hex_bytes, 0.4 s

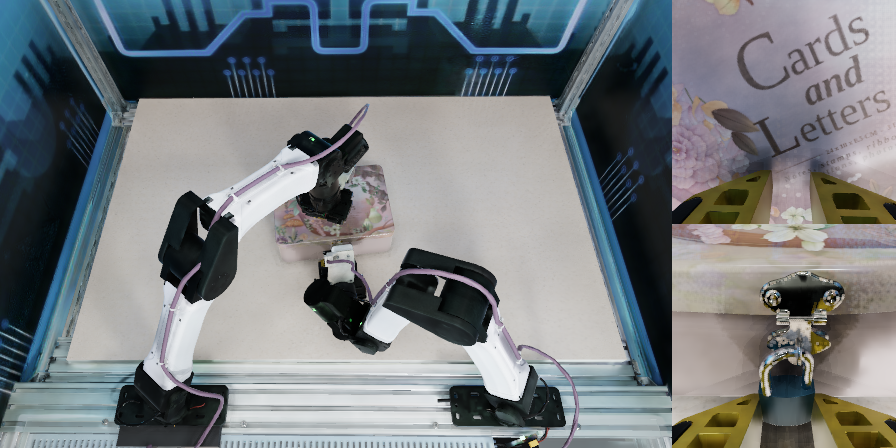R -10 948 459, -12 39 91, 99 0 13, 23. L -24 869 524, 5 99 13, 95 -1 -32, 19. Camera 967, -1 86 50, 100 1 0

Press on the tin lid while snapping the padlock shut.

8057FB8087FD80B80AFFF8017FF8037F97FD7FFC8E
